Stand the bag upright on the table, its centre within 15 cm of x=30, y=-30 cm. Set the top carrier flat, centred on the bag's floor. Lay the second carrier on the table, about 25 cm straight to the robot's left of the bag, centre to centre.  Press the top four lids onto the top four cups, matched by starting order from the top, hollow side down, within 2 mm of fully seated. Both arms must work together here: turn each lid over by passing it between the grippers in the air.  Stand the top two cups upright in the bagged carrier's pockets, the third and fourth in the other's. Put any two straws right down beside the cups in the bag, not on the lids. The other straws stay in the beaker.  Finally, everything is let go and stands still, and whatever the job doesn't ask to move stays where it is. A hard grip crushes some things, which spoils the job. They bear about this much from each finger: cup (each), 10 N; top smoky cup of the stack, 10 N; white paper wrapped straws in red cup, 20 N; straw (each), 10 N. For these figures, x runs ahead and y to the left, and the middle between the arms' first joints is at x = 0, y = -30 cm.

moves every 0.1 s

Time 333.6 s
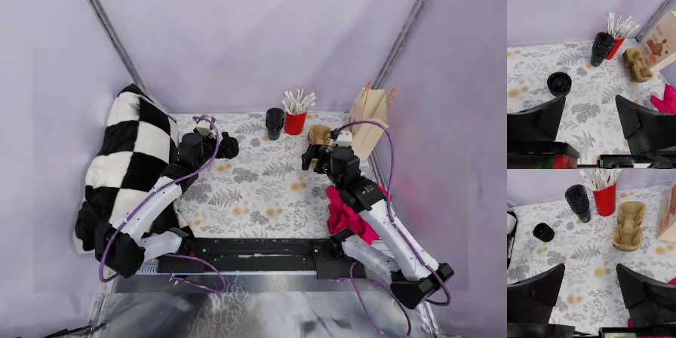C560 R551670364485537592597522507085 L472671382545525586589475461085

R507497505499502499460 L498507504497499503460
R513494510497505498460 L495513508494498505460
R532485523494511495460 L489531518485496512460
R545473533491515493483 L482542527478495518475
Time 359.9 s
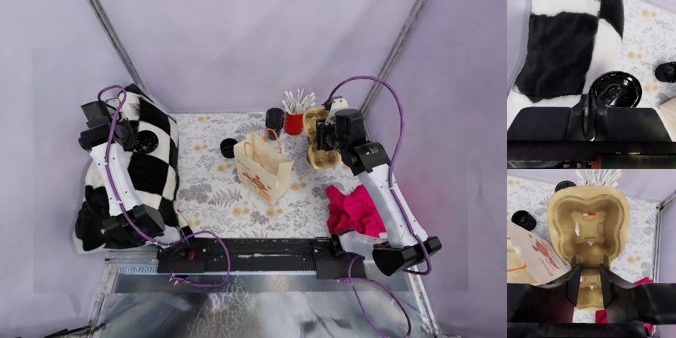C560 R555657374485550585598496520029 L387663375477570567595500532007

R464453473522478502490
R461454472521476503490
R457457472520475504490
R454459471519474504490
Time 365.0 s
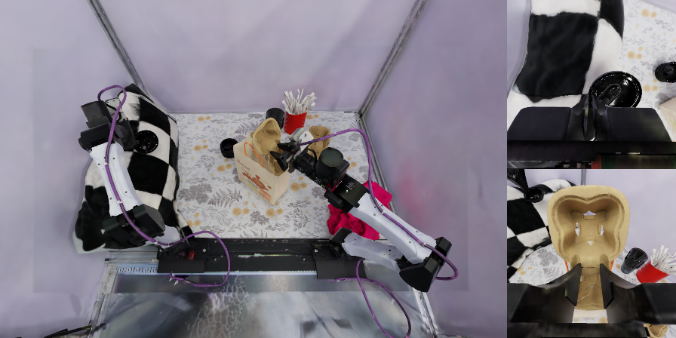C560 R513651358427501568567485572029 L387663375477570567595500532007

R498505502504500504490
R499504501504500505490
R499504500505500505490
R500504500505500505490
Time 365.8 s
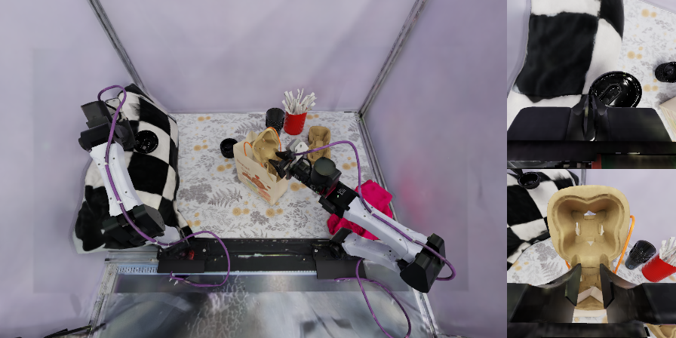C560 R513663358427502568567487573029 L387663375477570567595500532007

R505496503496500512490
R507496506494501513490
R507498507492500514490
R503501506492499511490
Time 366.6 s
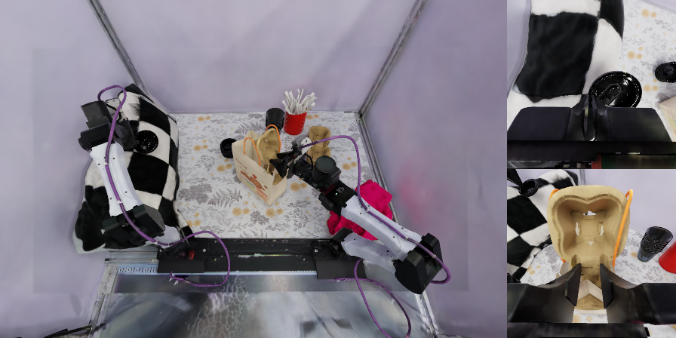C560 R514668361427504568568506573029 L387663375477570567595500532007

R499497503
R501494502
R501493501
R501493501
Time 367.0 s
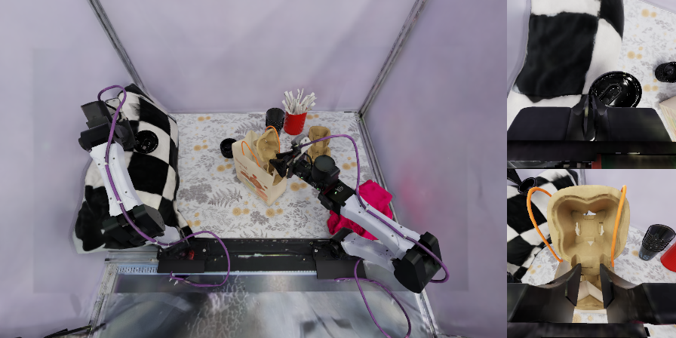C560 R514669362427505568568508573029 L387663375477570567595500532007

R501493501
R501493501
R500493501
R500493501
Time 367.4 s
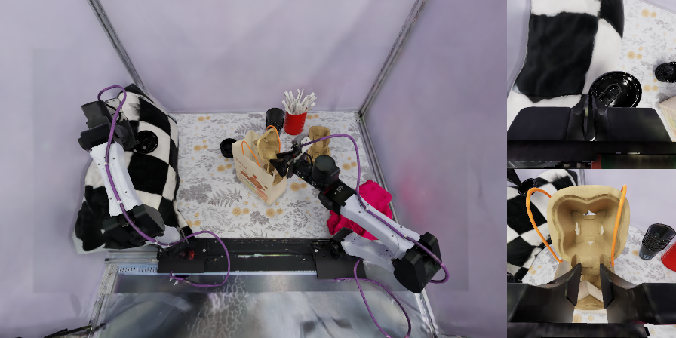C560 R514669362427505568568509572029 L387663375477570567595500532007

R500493500
R500493500
R500494500
R500494500
R500494500
R500495500
R500495500
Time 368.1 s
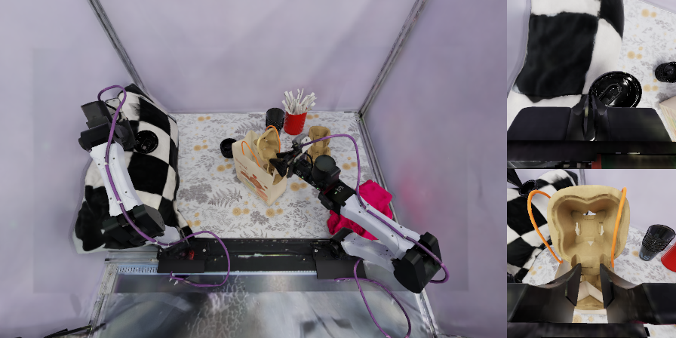C560 R514669362427504568568509572029 L387663375477570567595500532007

R500496500
R500497500
hold
hold
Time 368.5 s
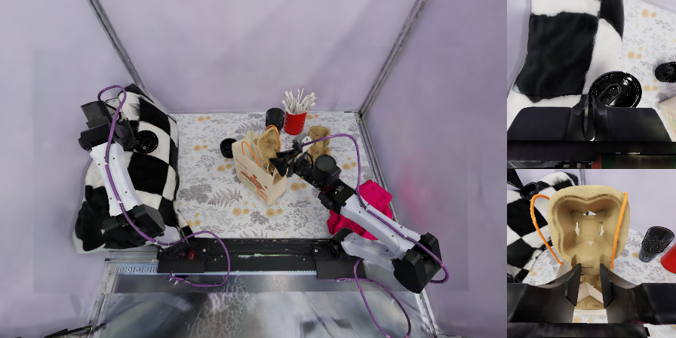C560 R514668362427503568568509573029 L387663375477570567595500532007

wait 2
R498500501500501500490
R495500501500503500490
R492501502499504498490
R490503505498506496490
R489508507495506491490
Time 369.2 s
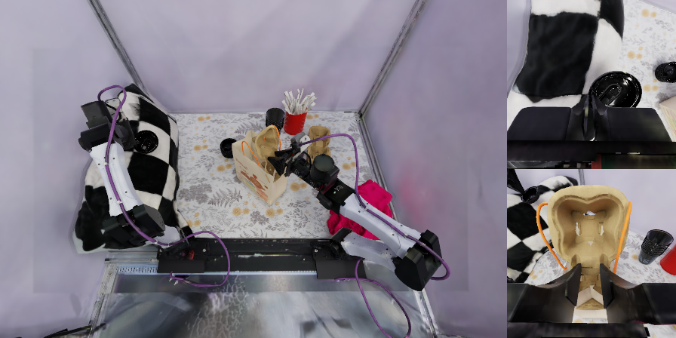C560 R512665362428502570569508572029 L387663375477570567595500532007

R492516508492506486490
R495524509490505481490
R497530508488505478490
R497534507487504477490
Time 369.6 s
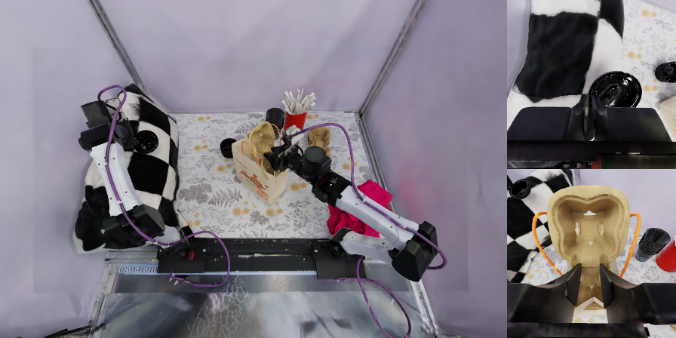C560 R509664365431513572572505569029 L387663375477570567595500532007

R496537505486503476490
R497538504486503476490
R498538504486503476490
R499538502485503476490
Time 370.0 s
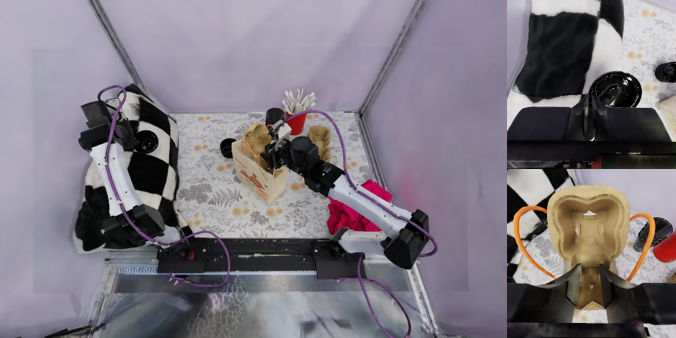C560 R506668368436530571574500567029 L387663375477570567595500532007

R501539502485502476490
R502540500484501477490
R503542499483501477490
R504543497483500478490
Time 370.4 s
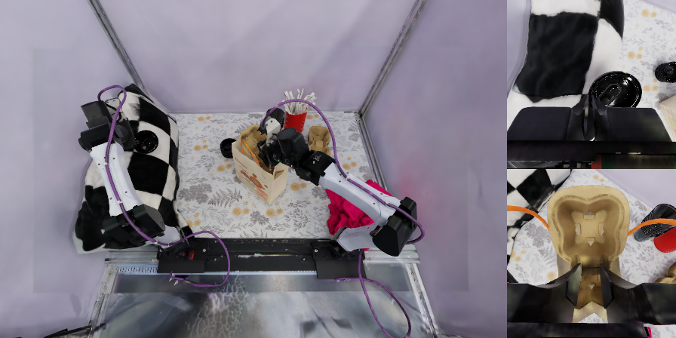C560 R504673370442547566574498567029 L387663375477570567595500532007

R504543496482500479490
R506539494484499482490
R507534493487499484490
R508527491490499488490
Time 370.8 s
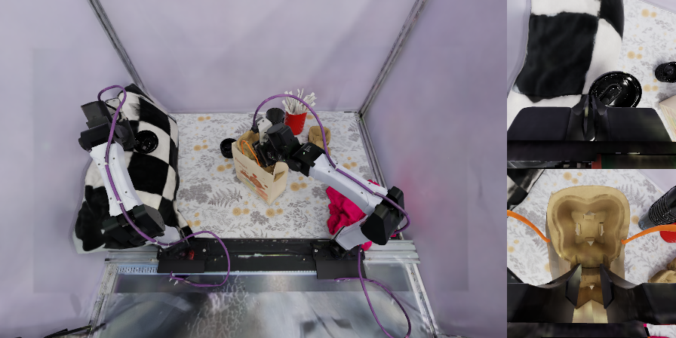C560 R503680371448561560574497567029 L387663375477570567595500532007

R507521491493499490490
R506517492495499492490
R505516493495499493490
R505515494496499494490
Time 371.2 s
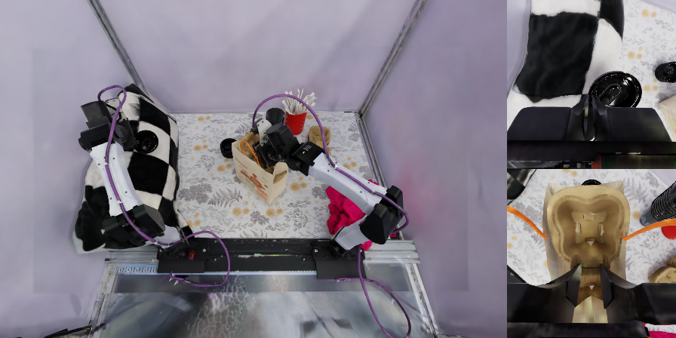C560 R504681370450563559574497567029 L387663375477570567595500532007

R504515495496499494490
R504514496497499494490
R503511496497499496490
R502507497498499497490
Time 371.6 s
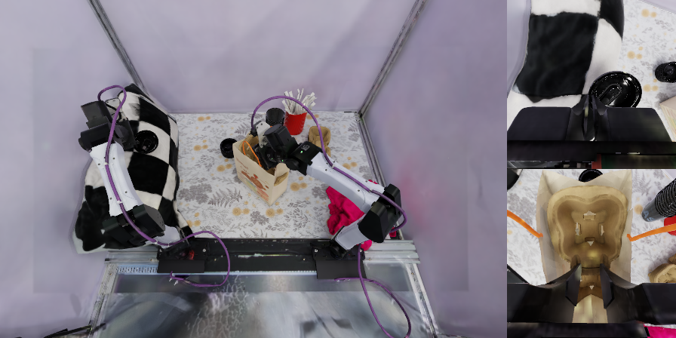C560 R505684369452567556573496568029 L387663375477570567595500532007

R501502498
hold
hold
hold
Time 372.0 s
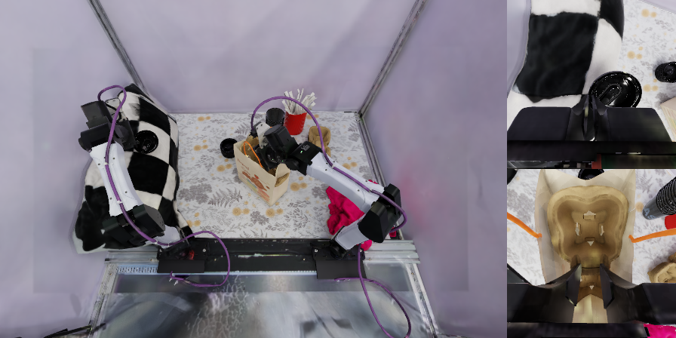C560 R505685369453568556573495568029 L387663375477570567595500532007

R499499500
R498499500
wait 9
R500498501
R500501501500500500490
R501503501498500499490
R502510501495499497490
R504516501491499495490
R505524499488498493490
R507530497485498491490
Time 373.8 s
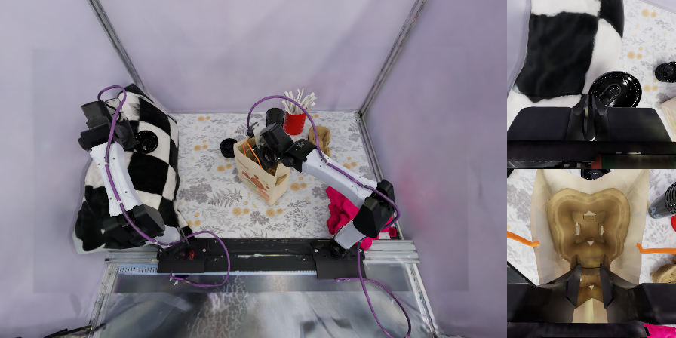C560 R504688370454573551572497569029 L387663375477570567595500532007

R508535497485498490490
R508538497485499489490
R507542496488499491490
R507544496490499492490
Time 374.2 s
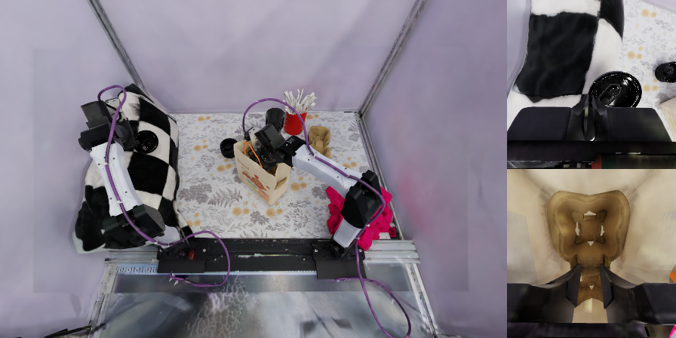C560 R504698370460582542571499570029 L387663375477570567595500532007

R507545496493499494490
R508549497494500495490
R506551498495500496490
R504549500497500497490
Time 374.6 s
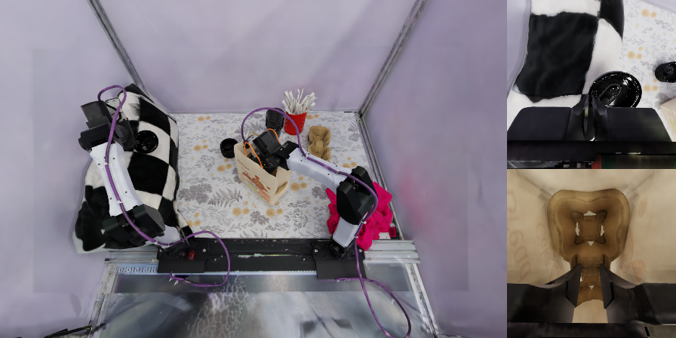C560 R504710369464586537571499570029 L387663375477570567595500532007

R502543502
R501538503
R500532503
R501529502499500500490
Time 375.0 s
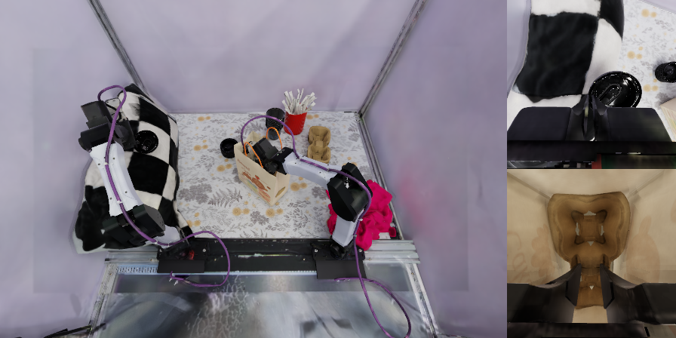C560 R503720370464586537571499570029 L387663375477570567595500532007

R502524500
R504520499
R505515497
R506513496497500499490
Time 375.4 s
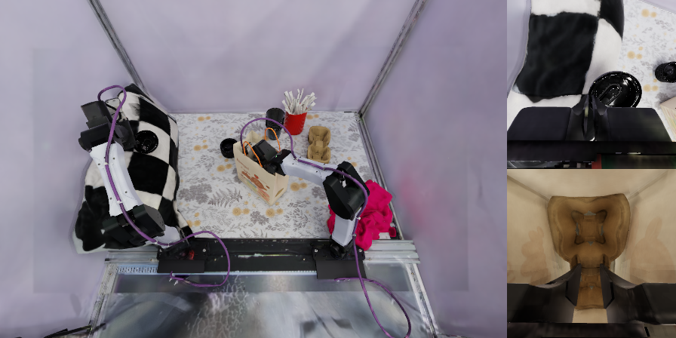C560 R502723372464585538571499570029 L387663375477570567595500532007

R507512495497500498490
R508512494497500498490
R508512495497500498490
R508511495497500498490
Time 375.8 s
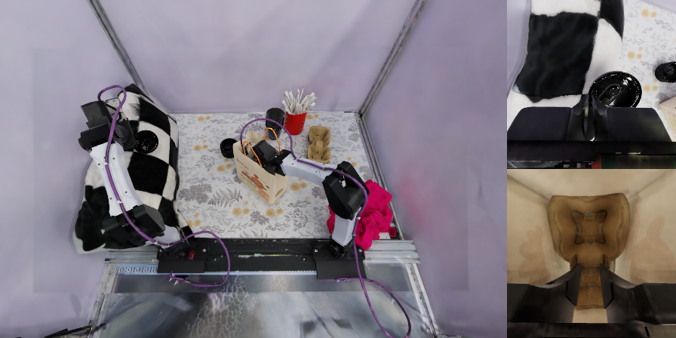C560 R502723371464585537571499570029 L387663375477570567595500532007

R508510495497500498490
R506507497
R504504498
R502502499
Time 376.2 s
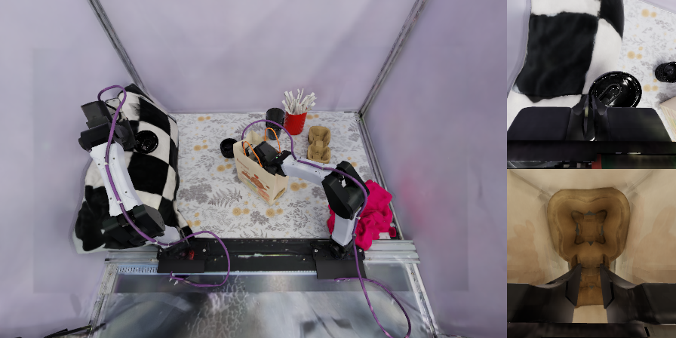C560 R504725371465587536571500570029 L387663375477570567595500532007

R501501499
R501501499
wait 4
R501501499500500500514
R501500499500500500509
R501500499500500500509
hold
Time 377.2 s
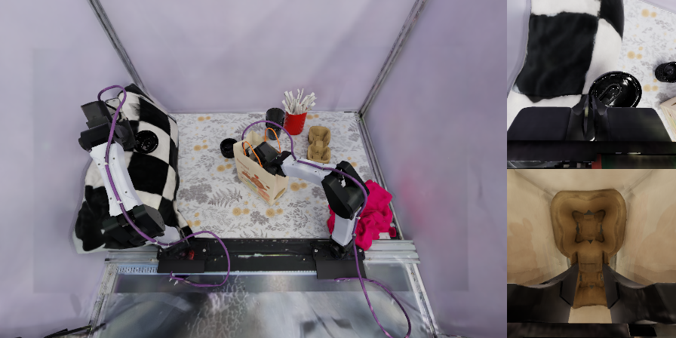C560 R504726370465587535571500570039 L387663375477570567595500532007

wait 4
R500493500
R501488500
R503472497
R504455494500499500500
R502433493501499500468
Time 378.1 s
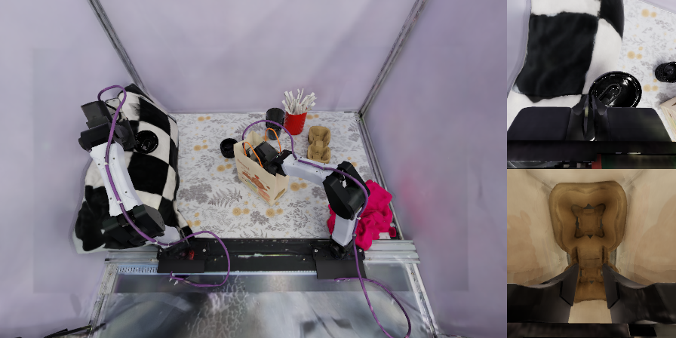C560 R506725369468589533571500570039 L387663375477570567595500532007

R500416494503499501468
R500412492504499500478
R503418487502499498500
R505424485502499498500
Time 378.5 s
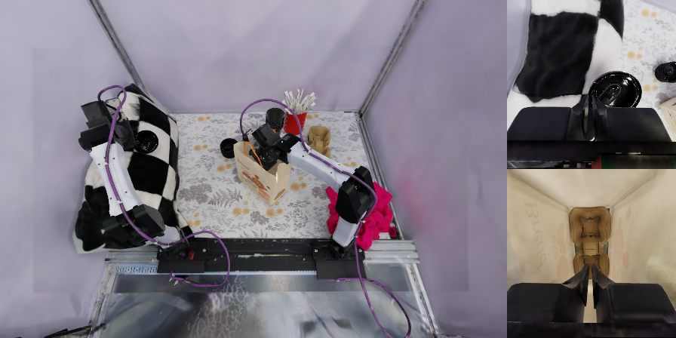C560 R504701370464586537571499570004 L387663375477570567595500532007

R505427484502500499500
R506428486503500501500
R506427487504501503500
R507428487506501506500
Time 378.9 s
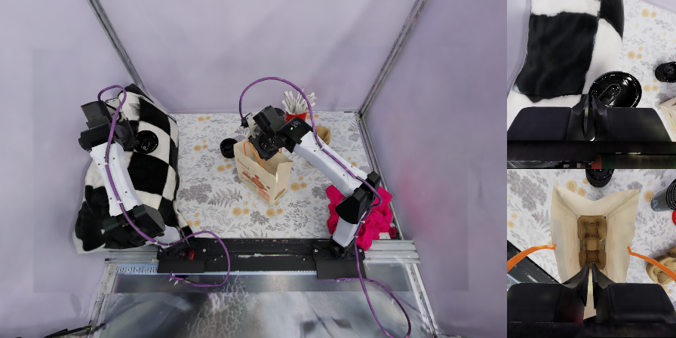C560 R503675369459581542570499571004 L387663375477570567595500532007

R508432486508501508500
R509436485509501510500
R510432484512501513500
R511427483514501516500
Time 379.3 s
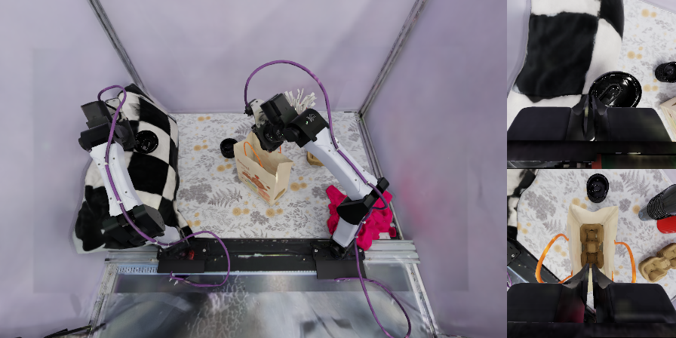C560 R504658367452574548570498571004 L387663375477570567595500532007

R512424482515501517500
R515435480513501515500
R516448480510501512500
R517461480507500510500
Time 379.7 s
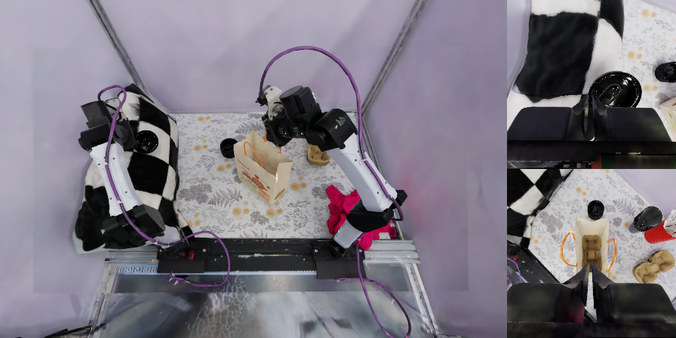C560 R509641363444560557570498571004 L387663375477570567595500532007

R517465481506500509500
R521473485505503507532
R526480488503505506532
R540505507498514501523
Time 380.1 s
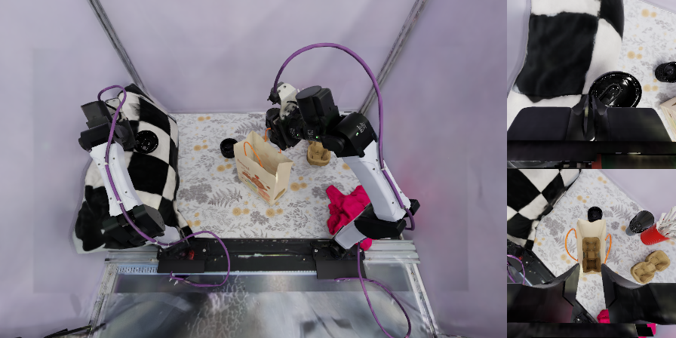C560 R515635359442555561572498570035 L387663375477570567595500532007

R552530523493522497500
R556550538489528495500
R553556546489530495500
R548552552493531498500
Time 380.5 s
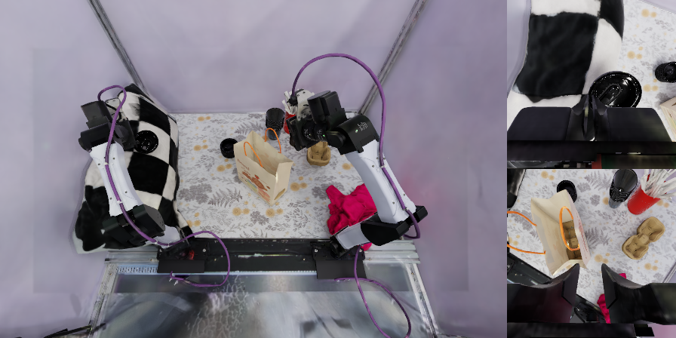C560 R533653368464569563587500549035 L387663375477570567595500532007

R545547555496530500500
R543546559499529501500
R541547563501528501500
R539552566502527501500
